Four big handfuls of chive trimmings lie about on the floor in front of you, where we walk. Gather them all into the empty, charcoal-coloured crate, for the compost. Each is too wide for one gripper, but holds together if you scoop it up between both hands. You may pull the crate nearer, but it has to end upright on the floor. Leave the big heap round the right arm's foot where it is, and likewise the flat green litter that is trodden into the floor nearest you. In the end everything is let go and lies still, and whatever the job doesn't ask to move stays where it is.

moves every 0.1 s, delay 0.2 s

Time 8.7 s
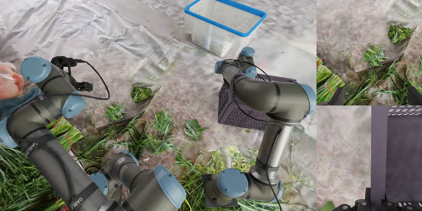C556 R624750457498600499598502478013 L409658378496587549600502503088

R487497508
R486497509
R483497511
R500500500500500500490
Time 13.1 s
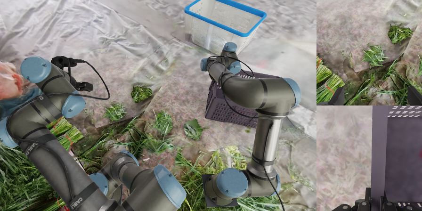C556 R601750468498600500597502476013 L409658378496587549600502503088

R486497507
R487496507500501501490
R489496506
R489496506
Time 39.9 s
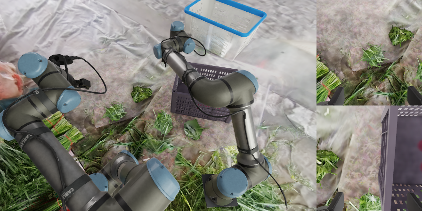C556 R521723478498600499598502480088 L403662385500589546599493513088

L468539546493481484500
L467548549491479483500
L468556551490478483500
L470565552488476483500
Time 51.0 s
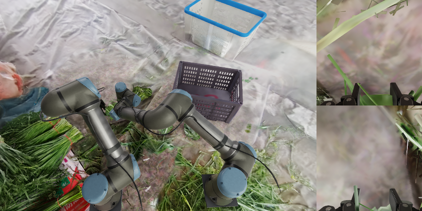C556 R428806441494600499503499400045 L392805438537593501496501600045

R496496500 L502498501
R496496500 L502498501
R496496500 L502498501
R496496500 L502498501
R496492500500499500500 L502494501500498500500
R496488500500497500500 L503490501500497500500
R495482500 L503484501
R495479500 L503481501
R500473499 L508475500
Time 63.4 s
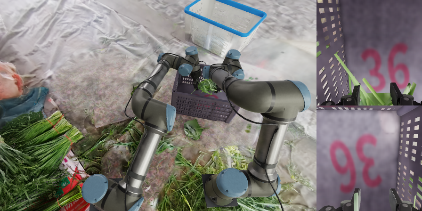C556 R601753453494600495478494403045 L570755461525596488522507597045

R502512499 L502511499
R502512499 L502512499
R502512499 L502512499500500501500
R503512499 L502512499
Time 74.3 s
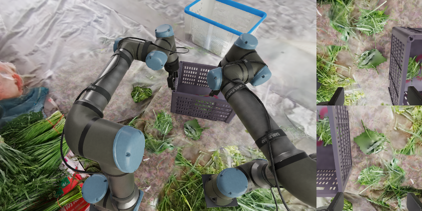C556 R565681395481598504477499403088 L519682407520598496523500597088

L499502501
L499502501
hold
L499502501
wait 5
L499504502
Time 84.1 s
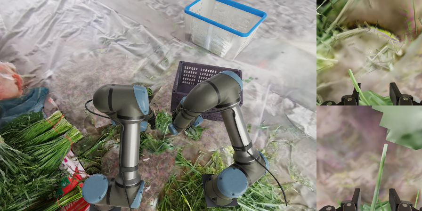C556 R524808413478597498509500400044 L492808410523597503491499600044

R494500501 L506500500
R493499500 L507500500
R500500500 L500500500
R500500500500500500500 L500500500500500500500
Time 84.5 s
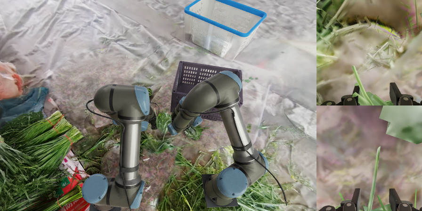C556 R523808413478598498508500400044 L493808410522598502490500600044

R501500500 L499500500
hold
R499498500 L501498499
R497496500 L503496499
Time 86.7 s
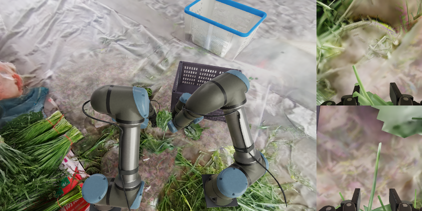C556 R524796412479598498509500400044 L493797409521598502490500600044

R530450489500506501500 L537449496501507499500
R532449488500506500500 L539449495501507499500
R533449488500506501500 L540448495501507499500
R533449488500506501500 L540448494501507499500
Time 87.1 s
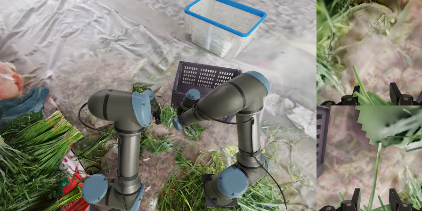C556 R535780409479598499503500400044 L504781408521598500497501600044

R533449488500506501500 L540447495501507499500
R532449487500506501500 L540448494500507499500
R533449489501506501500 L541448495500507499500
R533449490501506501500 L541448495500507499500
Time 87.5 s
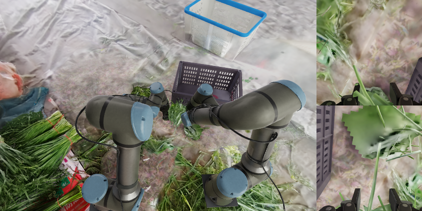C556 R548762404479598501495500400044 L517763406521598498506500600044

R533449496500506501500 L541448500501506499500
R532449501500505501500 L541448506501506499500
R531450514500504501500 L540449517501505499500
R529452521501503501500 L538451523501505500500
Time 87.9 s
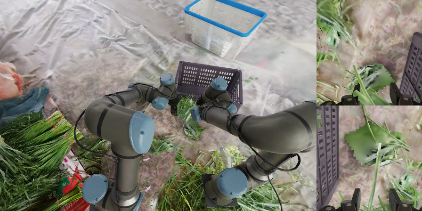C556 R561745402480598503486500401044 L531745406521598497513500599044

R526457531500503500500 L535457532500503500500
R524460536 L533461536
R522463542 L531464541500502499500
R522465543 L531464542
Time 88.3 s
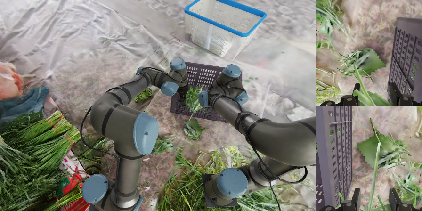C556 R573728412480598504482500402044 L542729417520598496517500599044

R521466544500501501500 L531465543
R521466545 L531465543500501500500
R520468542500501500500 L529468540
R518469539 L528468538501502500500
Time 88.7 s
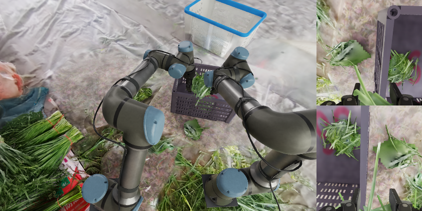C556 R582716429481598504481501402044 L551716434520598496518500598044

R514475531 L523475529
R510481525 L520481523
R503490513 L513490510
R499496505 L509495503
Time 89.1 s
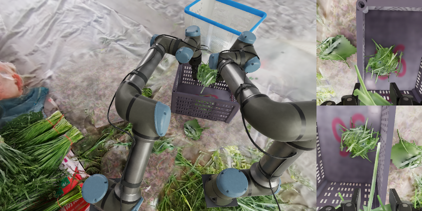C556 R589706441482598504480501402044 L558707447519598497520499598044

R496500500 L505499496
R495500500 L505498497
R495500500 L505499497
R496499500 L505497497
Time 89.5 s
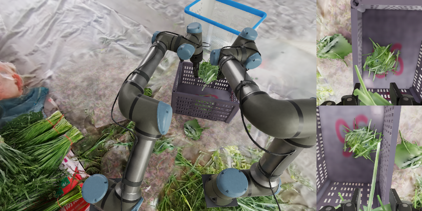C556 R590705442482598504480501402044 L559706448519598497520500598044

R496499500 L505497497
R496499500 L505497497
R496500500 L505498497
R496501500 L505499497
R497504503 L506501500
R497506506501499501500 L507502502501499499500
R498507509 L507504504
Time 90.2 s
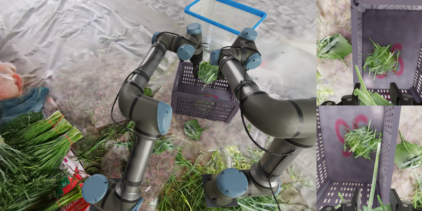C556 R590706442482598504480501402044 L559707448519598497520500598044

R498506509501498501500 L507505504501499500500
R498507509501497501500 L508505504501499500500
R498506509502497502500 L508505505
R498506509502498502500 L508505505502499499500
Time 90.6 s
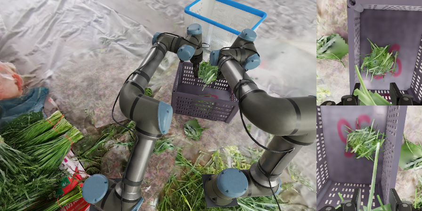C556 R590709445482598505482502402044 L560709451518598498518499598044

R498506509 L508505505
R498506509501498501500 L507505504502499500500
R498506509501497501500 L507504504
R498506508501497501500 L507505504501498500500
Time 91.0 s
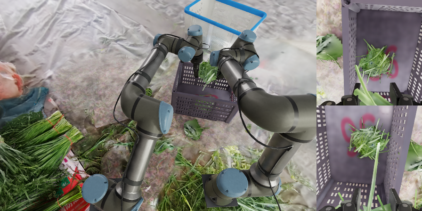C556 R591711449481598507483503401044 L560711453518598500516497599044

R498506509501498502500 L508505504
R498506509501498502500 L508505504501498499500
R498506509501498502500 L508505505502499499500
R498506509501498501500 L507505505
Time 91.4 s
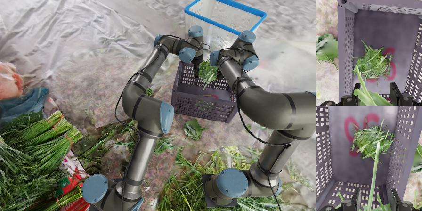C556 R592713452480598508486505401044 L561713455517598501514496599044

R498506509501498501500 L507506504502499500500
R498506509502497501500 L507505504
R498506509502497502500 L508505504
R498506509501498502500 L508506505501499500500
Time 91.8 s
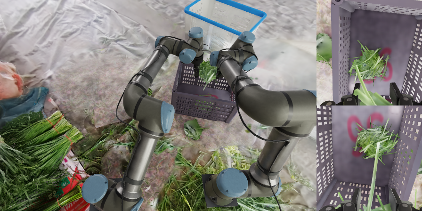C556 R593716455479598508488506401044 L562715458517598504512494599044

R498507508501498502500 L507505504
R498506509 L507505504502498500500
R498506508501498501500 L507505504
R498507508501498501500 L507506505
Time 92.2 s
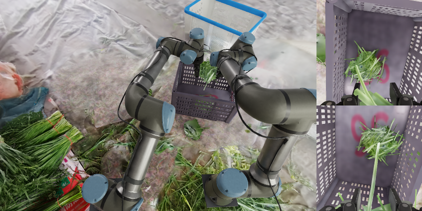C556 R594718458478597510490508401044 L563717460516599505510493599044

R498507509501497501500 L508506504501499499500
R497507509501497502500 L507506504
R497507509501498502500 L507506504502498500500
R498506508 L507505504
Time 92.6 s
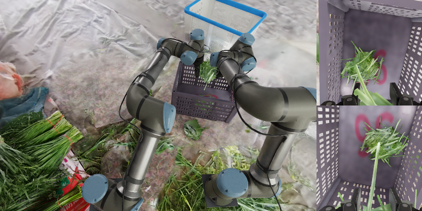C556 R594721461478597510492509401044 L563720463516598507508491599044

R498506509501498501500 L508505505
R498506509501497501500 L508505505501499499500
R497506509501497502500 L507506504
R497507508501498502500 L507506504502499500500
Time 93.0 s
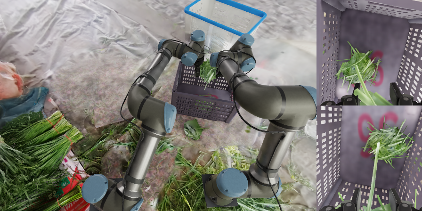C556 R595723464477597511494510401044 L564722465515599509506490599044

R497507507501498502500 L507506504
R497507508 L507506503501499500500
R497507508501498502500 L507507503
R497508508 L507507503501499500500
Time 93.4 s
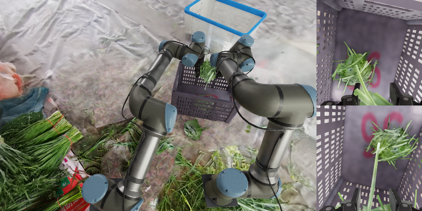C556 R596726466476596512496511401044 L565725467514598511505489599044

R497507508502498502500 L507507504501499500500
R497508508501498501500 L507507503
R497508507501497501500 L507507503501499500500
R497508507 L507507503
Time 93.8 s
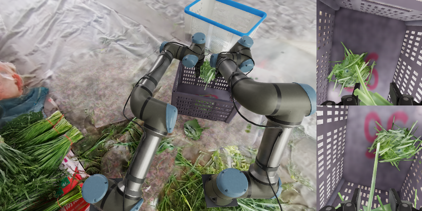C556 R596729469475596513497513401044 L565727469513598512502488599044

R497507507501498502500 L507506503502499500500
R497508507 L507507503
R496509506501498502500 L506508502
R497509506 L507507502501500500500
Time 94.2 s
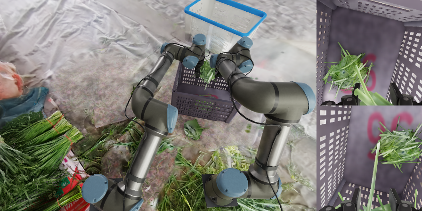C556 R597732472474596513499513401044 L566730471512598513501486599044

R496509506501498502500 L506508502
R496509506 L506508502501499500500
R496509506501498502500 L506508502
R497508506 L506508502501499500500
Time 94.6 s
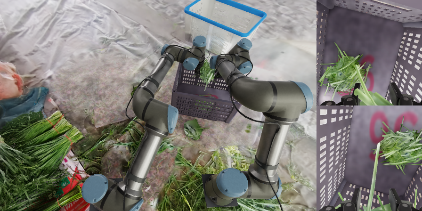C556 R597736473472595514500514401044 L566733473511598514500486599044

R497508506501498502500 L507508502
R496509506 L506508502
R496509506501498501500 L506509502501499500500
R496509505 L505509501
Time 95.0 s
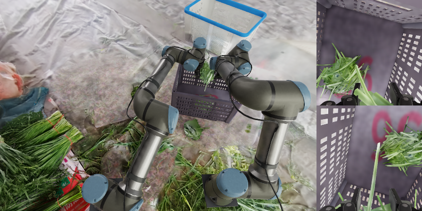C556 R597739475471595514501515401044 L567737474510598515499485599044

R495509504501498502500 L505509501
R495511503 L506510500
R495510503 L505510500
R495510503 L505510500
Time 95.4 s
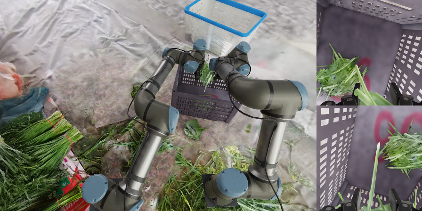C556 R597743477470594515502516401044 L567740476509598516498484599044

R495510503500498502500 L505510500500500500500
R495510504 L505510501
R495510504 L505510501500499500500
R495510503 L505509500
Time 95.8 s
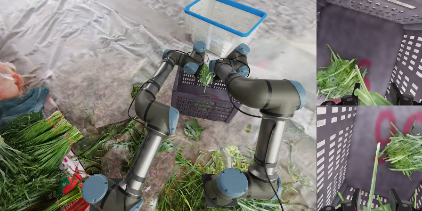C556 R597746478469594514503516401044 L567744476509598516497484599044

R495510503 L505509500501500500500
R494510502500499502500 L505509499
R494511502 L504510499
R494511501 L504510498
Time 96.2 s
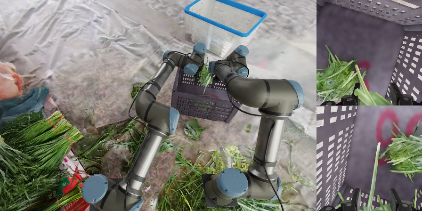C556 R597750479469594515503516401044 L567747477508598517496483599044

R494511501 L504510498500500500500
R494510501500499502500 L504510498
R494510501 L504510499
R494511501 L504510499
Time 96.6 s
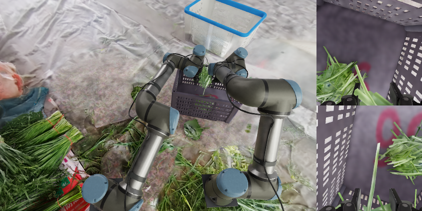C556 R597754479468594514503516401044 L566751477507598517496483599044

R494511501 L504511499500501500500
R494511501500499502500 L504511498
R494511501 L503511499
R494510501 L504510498500500501500
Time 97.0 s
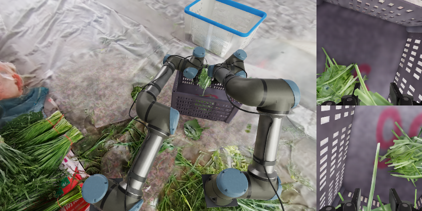C556 R597758480467593514503516401044 L566754478507598517496483599044

R494510501 L504510498
R494511500 L503510498
R493511500500499502500 L504511498
R493511500 L503511498
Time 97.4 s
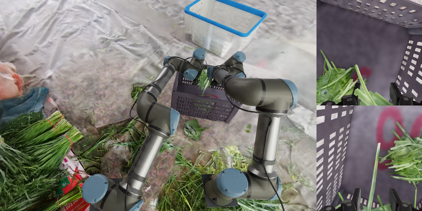C556 R596762480467593515504517401044 L566758478505598517496483599044

R493511501 L503511498
R494511501 L503510498
R494510501500499502500 L504508499
R494510501 L503510499500501500500
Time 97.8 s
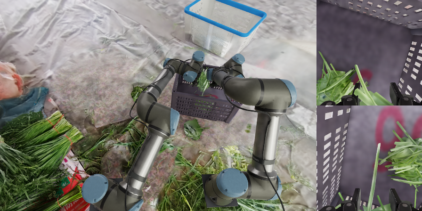C556 R596766480466593514504517401044 L565762478505598517496483599044

R493510501 L503511499
R494510501 L503510499
R494510501 L504510498500500500500
R494511501500499502500 L503511498
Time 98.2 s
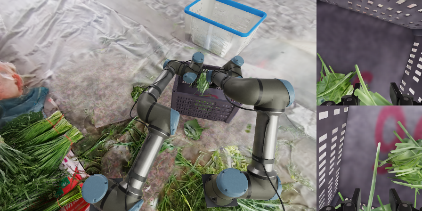C556 R596770480465592514504517401044 L565765478505598517496483599044

R493511501 L503511498
R494511501 L503510498500501500500
R494510501 L503511498
R494511500 L503511498
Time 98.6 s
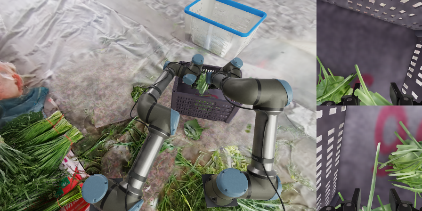C556 R595774481464592514504517401044 L565769478504598517496483599044

R494510501500499502500 L503511498500500501500
R494511501 L503511498
R494510501 L503511498
R495510501 L504510498
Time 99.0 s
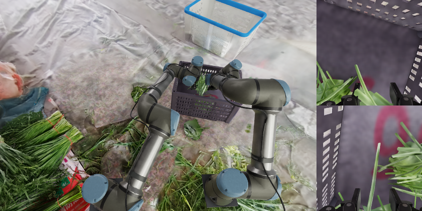C556 R594778481463592514504517401044 L564773479502599517496483599044

R494510501 L504511498
R494511501500500502500 L504511498
R494510501 L503511498
R493510501 L503511499500501501500
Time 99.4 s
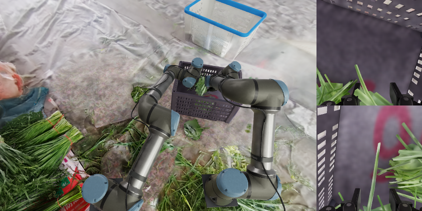C556 R594782481463592514504517401044 L564776479502599517496483598044

R494510501 L503511499
R494510501500499502500 L503511499
R494510501 L503511497
R494510501 L503511498
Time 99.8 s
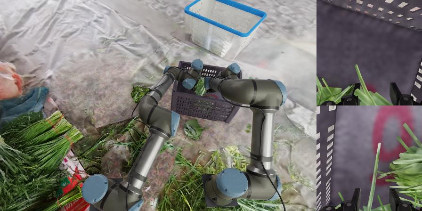C556 R594786481462591514503517401044 L564780479501599517496483599044

R494510501 L503511498
R494509502 L503510499499500500500
R494509502500499502500 L503510499
R493510502 L503511499
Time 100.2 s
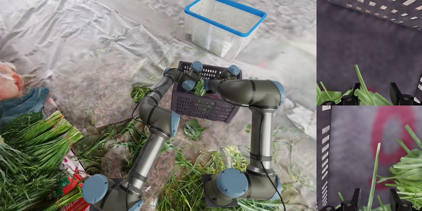C556 R594790481461591514504517401044 L563784479501599517496483599044

R493510501 L503510498
R494509501 L503510498
R494507501 L503508498500501500500
R494507501 L503508498
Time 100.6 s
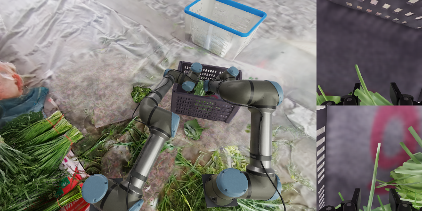C556 R593794481460591514504516401044 L563787479500599516496484599044

R494506501500499502500 L503507499
R494505501 L504506498
R495503501 L504504498
R495502501 L504504498
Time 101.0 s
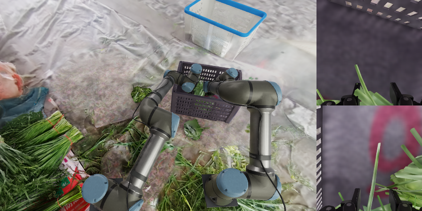C556 R593796481459590513504516401044 L563790479500599516496484599044

R495503501 L504504498500500500500
R495503501 L504505498
R495503501 L504504498
R495503501 L504504498
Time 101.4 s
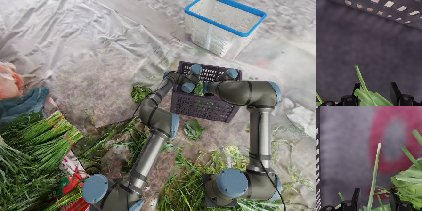C556 R593798481459590513504516401044 L563791479499599516496484599044

R495503501 L504503498
R495502501 L504503498
R495502501 L504503498
R494502501 L504504498
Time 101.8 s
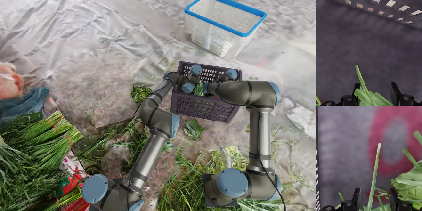C556 R593799481459590513504516401044 L563792479499599516496484599044

R494502501 L504503498
R494502501 L504503498
R495502501 L504503498
R495502501500499502500 L504503498
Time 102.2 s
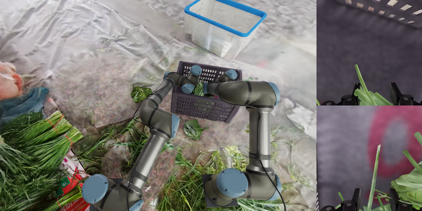C556 R592800481459590513504516401044 L563793479499599516496484599044

R494502501 L503503498
R494502501 L503503498
R495502500 L504504498500501500500
R495501501 L504503498
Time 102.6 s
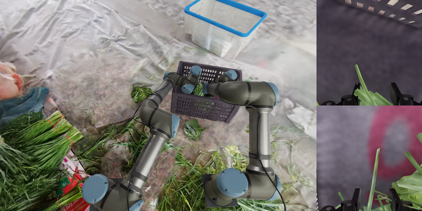C556 R592801481458590513504516401044 L562794479499599516496484599044

R495501501 L504502498
R495500501 L504501497
R495499501 L504500498
R495499501 L504500498
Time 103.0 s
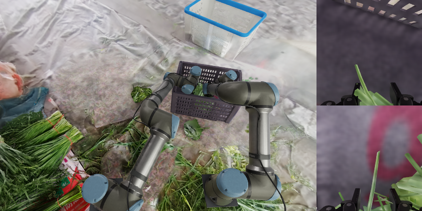C556 R592802482458590513504516401044 L562795479499599516496484599044

R495499501 L504500498
R495499501 L504500497
R495499500 L504500497
R495499500 L504500497
R496499501 L505498498
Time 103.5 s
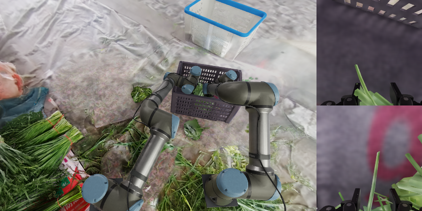C556 R592802482458590513504516401044 L562796479499599516496484599044

R496499501 L505498498
R496498501 L505498498
R496499500 L504499498
R496499500 L504499498
R499499500 L503498498
R503499501 L501496498
R507499501 L499495497
R511500502 L497493498
R513501500 L495493500
